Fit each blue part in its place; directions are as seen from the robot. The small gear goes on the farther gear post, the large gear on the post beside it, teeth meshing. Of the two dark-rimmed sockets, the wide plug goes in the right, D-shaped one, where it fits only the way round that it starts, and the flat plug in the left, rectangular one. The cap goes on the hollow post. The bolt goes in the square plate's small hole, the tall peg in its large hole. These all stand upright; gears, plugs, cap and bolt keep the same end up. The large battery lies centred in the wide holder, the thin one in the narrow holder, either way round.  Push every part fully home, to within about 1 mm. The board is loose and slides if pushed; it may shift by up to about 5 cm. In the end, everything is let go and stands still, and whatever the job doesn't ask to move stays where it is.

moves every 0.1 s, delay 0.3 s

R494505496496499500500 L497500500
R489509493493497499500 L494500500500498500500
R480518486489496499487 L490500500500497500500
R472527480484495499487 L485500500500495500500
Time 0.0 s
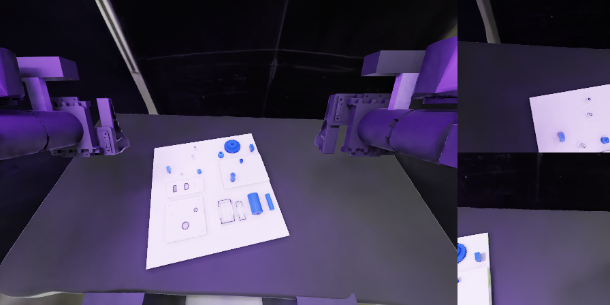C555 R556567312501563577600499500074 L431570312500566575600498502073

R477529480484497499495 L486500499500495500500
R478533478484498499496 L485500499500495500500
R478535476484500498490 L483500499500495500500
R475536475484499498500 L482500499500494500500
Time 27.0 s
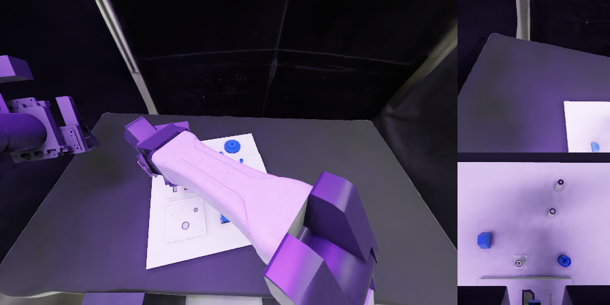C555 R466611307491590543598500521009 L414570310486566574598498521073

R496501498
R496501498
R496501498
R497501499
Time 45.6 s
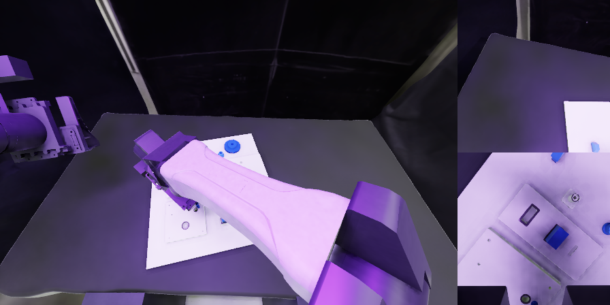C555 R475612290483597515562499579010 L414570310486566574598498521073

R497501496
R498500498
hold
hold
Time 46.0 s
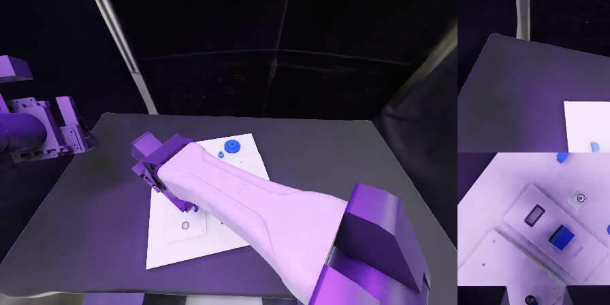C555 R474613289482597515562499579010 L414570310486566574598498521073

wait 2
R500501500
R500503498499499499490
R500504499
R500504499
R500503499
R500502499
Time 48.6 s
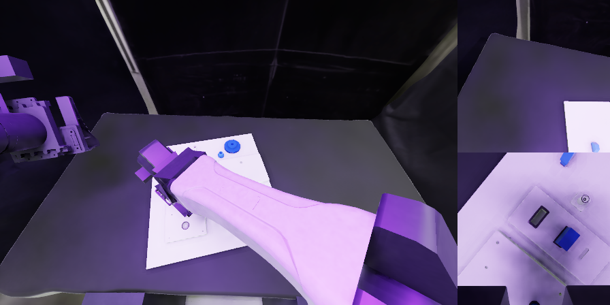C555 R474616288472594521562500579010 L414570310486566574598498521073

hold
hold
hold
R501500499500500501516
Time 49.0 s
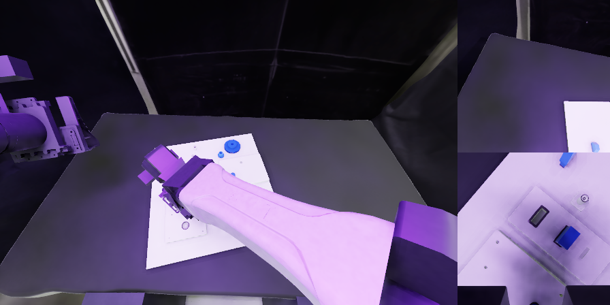C555 R474616288471593523562500579010 L414570310486566574598498521073

R501500499500500500516
R501498499500500500515
R500494500
R499488501
R499482501
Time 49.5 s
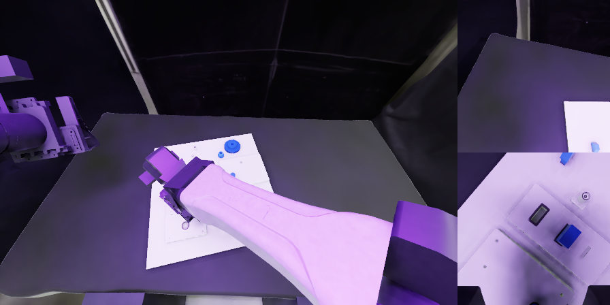C555 R474617288471593522562500579026 L414570310486566574598498521073

R499474501
R498467501
R503463505502503502505
R510461507502507502505
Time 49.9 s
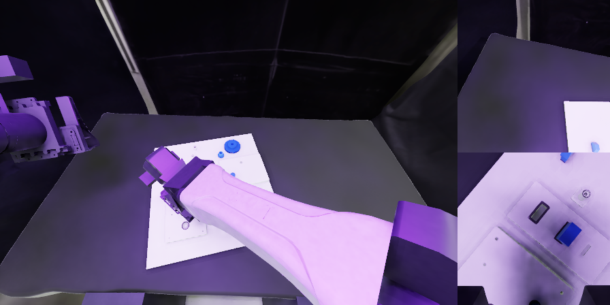C555 R474616288472593522562500579025 L414570310486566574598498521073

R523464515503510502515
R532465523504512503512
R534469527505512504507
R539476527504512503500
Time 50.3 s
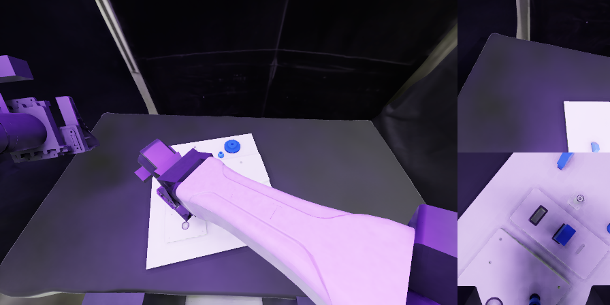C555 R475612288472594522563501578033 L414570310486566574598498521073

R540484524503510502500
R538487524503509501500
R536487524504509501500
R529485522505507502500
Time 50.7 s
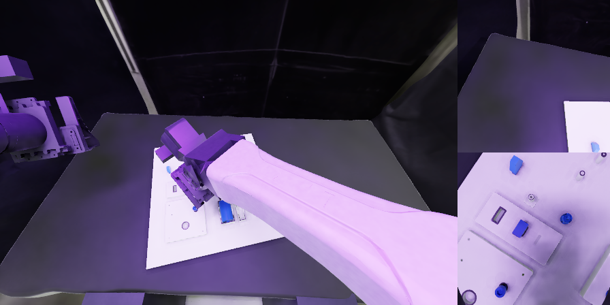C555 R486606296473592527573501568043 L414570310486566574598498521073

R524483519506506503500
R520483517506504503500
R516483514505503503500
R514484512505503502500
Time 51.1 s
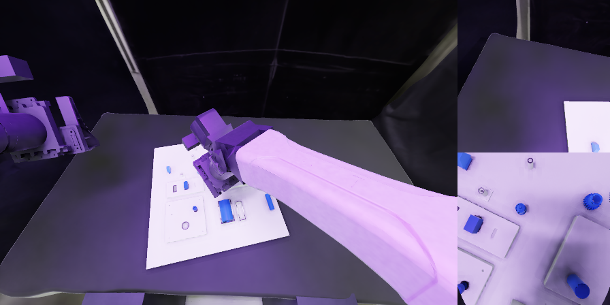C555 R496607302477593530580501560043 L414570310486566574598498521073

R512485510504503502500
R511485509504503502500
R511485509505504502500
R512485509505504502500
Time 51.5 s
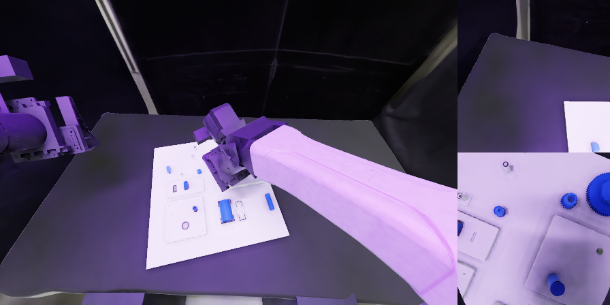C555 R499607305477592532582500558043 L414570310486566574598498521073

R512485509505504502500
R510484509505503502500
R507484507504502502500
R505484505504502502500
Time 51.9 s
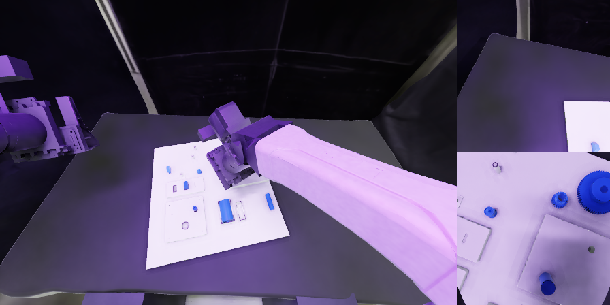C555 R502607306478592533583500555043 L414570310486566574598498521073

R505484504504501501500
R504484504504501501500
R504484504504501501500
R504486504504501501500
R504490503
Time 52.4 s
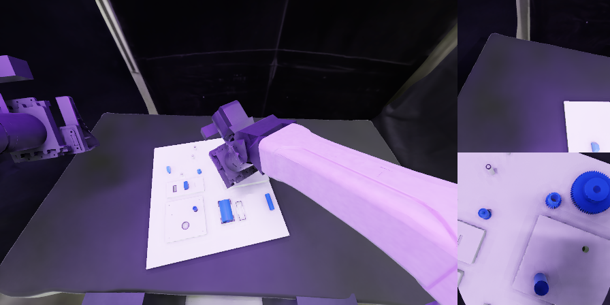C555 R502606307478591534584500554043 L414570310486566574598498521073

R503496502
hold
hold
hold
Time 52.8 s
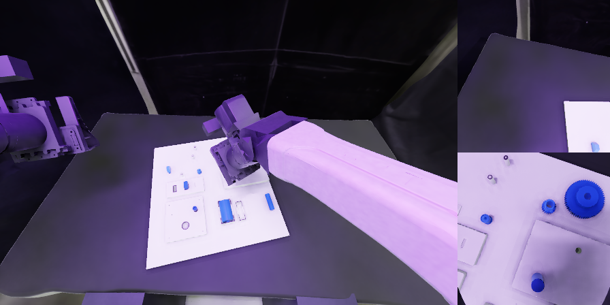C555 R503602308476590537585500553043 L414570310486566574598498521073

R498509504
R497516508
R496517508
R496522510
R496522509
R496522509
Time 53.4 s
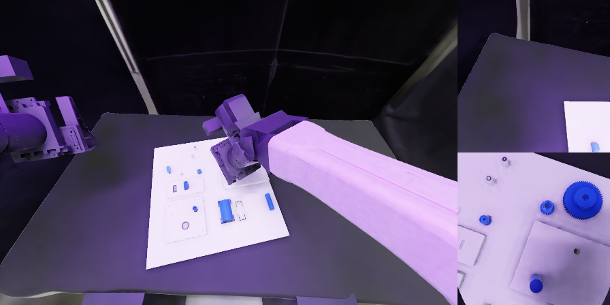C555 R503603309476590538584500554043 L414570310486566574598498521073

R497520507
R497519506
R497520505
R497521504
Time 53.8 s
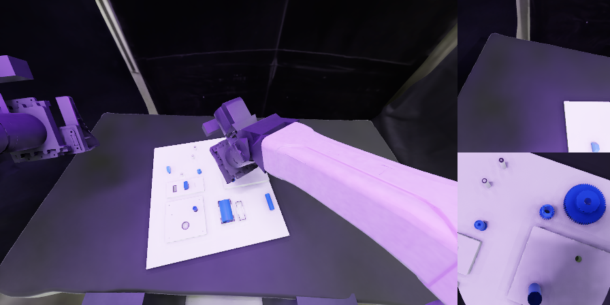C555 R502606311476589538584500553043 L414570310486566574598498521073

R498519503
R499519502
R499518501
R499518501497500499500
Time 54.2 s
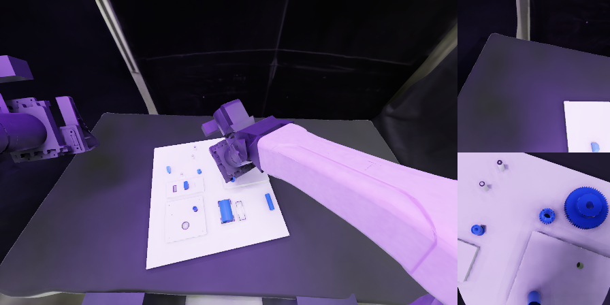C555 R501608312476589539584500553043 L414570310486566574598498521073

R500517500497501498500
R500516499497500498500
R500514499
R500512499
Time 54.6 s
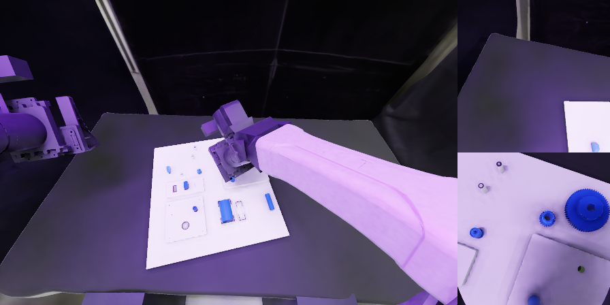C555 R501609313476589538585500553043 L414570310486566574598498521073

R500511499
R500508499
R500504499
R500502499
